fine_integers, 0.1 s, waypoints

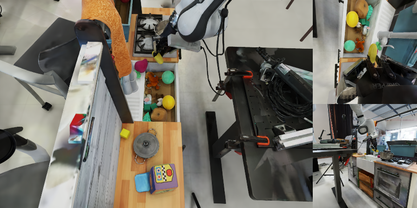R 640 -225 110, 43 8 -90, 87 25 43, 27. Camera 619 362 786, 2 -46 -89, -100 -6 1
64034,-22488,11019,16929,22342,4769,2723

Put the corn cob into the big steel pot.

63705,-27460,13257,16785,22488,4664,25
